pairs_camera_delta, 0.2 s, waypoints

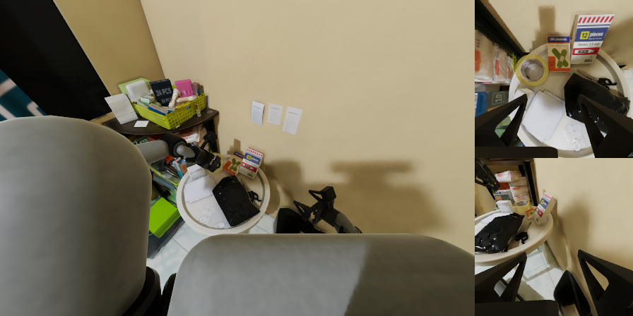R 272 163 617, -51 -36 78, 84 -38 38, 89. L -118 15 683, 33 23 92, 82 41 -40, 89. Base. Camera 663, 0 -70 -72

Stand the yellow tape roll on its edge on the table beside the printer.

R: position x=+0 y=+0 z=+0 | base forward=+10 left=-1 turn_left=+0.0
